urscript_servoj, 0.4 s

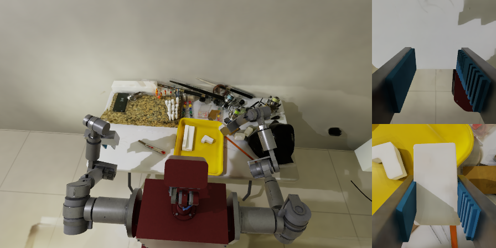R joints 162 -89 63 45 -144 90 -21, 557 -216 112, 29 25 -92, 67 -74 1, 30. L joints -124 -82 101 -120 -20 143 -22, 380 418 152, 13 0 -99, 0 -100 0, 38. Camera -165 0 1211, 56 1 -83, 6 -100 2
servoj([2.8236, -1.5590, 1.0941, 0.7770, -2.5105, 1.5770, -0.3621]) # right
rq_move(150) # right
servoj([-2.1591, -1.4326, 1.7552, -2.1009, -0.3487, 2.5020, -0.3885]) # left
rq_move(124) # left

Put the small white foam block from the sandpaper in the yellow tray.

servoj([2.6540, -1.6396, 1.0408, 1.0956, -2.5197, 1.6879, -0.2882]) # right
rq_move(174) # right
rq_move(122) # left
